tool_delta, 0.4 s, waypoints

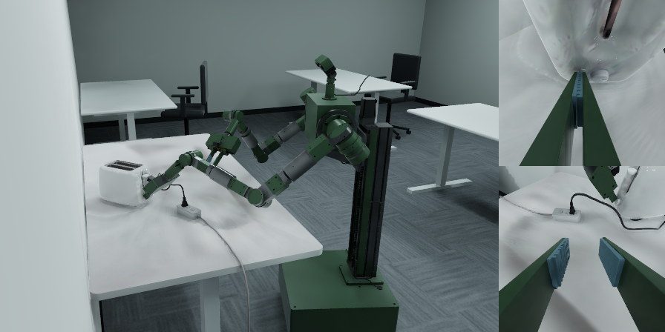R -174 680 1901, -44 62 -65, -83 0 56, 37. L -442 771 1735, -65 69 31, 44 1 90, 0. Base. Head 0 38. Camera 826, 0 34 94, 100 0 0

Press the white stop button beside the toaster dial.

R500500500500500500499 L501503495499501500513
